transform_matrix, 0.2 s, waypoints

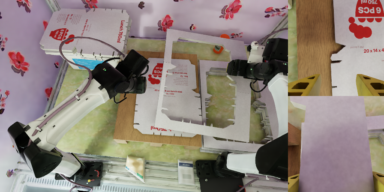R 385 -396 201, 59 -4 -81, -14 -99 -6, 69. L 314 47 215, 44 -18 -88, -14 -98 13, 39. Camera -6 10 803, 41 1 -91, -1 -100 -2
right matrix: 0.796 -0.144 0.588 0.385 -0.149 -0.988 -0.039 -0.396 0.586 -0.056 -0.808 0.201; gripper: 0.069
left matrix: 0.885 -0.145 0.444 0.314 -0.069 -0.981 -0.182 0.047 0.461 0.131 -0.877 0.215; gripper: 0.039

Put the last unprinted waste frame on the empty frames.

right matrix: 0.815 -0.083 0.573 0.386 -0.072 -0.997 -0.042 -0.427 0.574 -0.007 -0.818 0.188; gripper: 0.029
left matrix: 0.884 -0.145 0.444 0.314 -0.069 -0.981 -0.183 0.047 0.462 0.131 -0.877 0.215; gripper: 0.040
